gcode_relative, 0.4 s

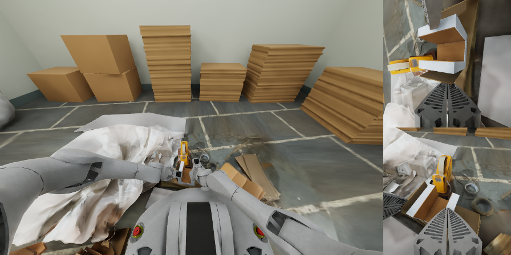R 524 14 176, 60 16 -79, 26 -96 0, 0. L 526 166 145, 50 -7 -87, -86 12 -50, 0. Base. Camera 44 25 976, 78 0 -63, 0 -100 0

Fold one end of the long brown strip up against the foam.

T2 G91 G1 X-1.6 Y-7.7 Z-0.5 A-0.1 B0.0 C-0.1 S0.0
